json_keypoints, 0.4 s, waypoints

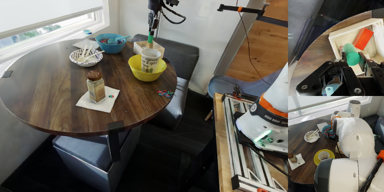R 586 -298 122, 0 2 -100, -52 86 1, 29. Camera 365 513 371, 19 -73 -66, -93 -34 11
{"arm": {"points": [586.5, -300.2, 242.5, 599.0, -319.1, 122.1, 573.8, -277.5, 122.8]}}

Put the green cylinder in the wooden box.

{"arm": {"points": [574.3, -296.0, 245.4, 579.4, -303.8, 125.4, 568.7, -286.8, 125.5]}}
